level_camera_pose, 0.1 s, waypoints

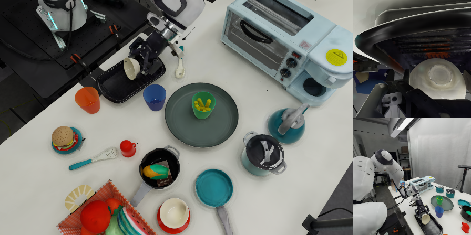R -162 815 612, -70 55 -46, 55 1 -84, 77. Camera 857, 0 89 45, 100 0 0
R459704403430555454555501416077

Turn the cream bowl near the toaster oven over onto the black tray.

R460706403431556455555501416037
